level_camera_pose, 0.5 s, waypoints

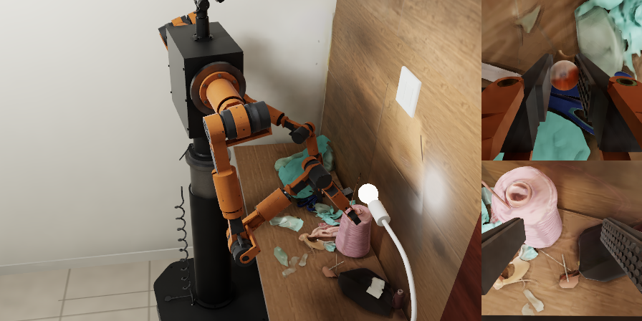R 381 1117 1299, 53 82 23, 39 0 -92, 68. L 343 1319 1662, 22 97 -11, -46 0 -89, 19. Base. Camera 1359, 0 56 83, 100 0 0
R595779575553582523539500408068 L586830665522597489454500411019 B500500500

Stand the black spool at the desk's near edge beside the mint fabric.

R595779575553581523539500408068 L585817665523597489454500411015
